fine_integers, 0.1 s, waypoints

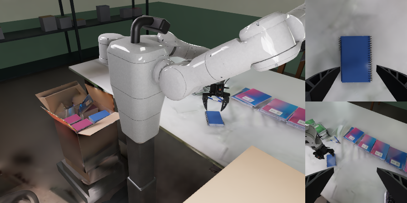R 459 -369 449, 50 31 -81, 52 -85 0, 89. L 466 -72 65, -14 -13 -98, -70 72 0, 88. Camera -534 -645 779, 58 63 -52, 74 -68 0
45852,-36927,44897,-27312,-7704,-8923,8936,46626,-7152,6483,11169,-27465,996,8825

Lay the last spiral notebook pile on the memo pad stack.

45845,-36925,44858,-27299,-7768,-8874,8980,46350,-7758,5444,11122,-27493,996,8980
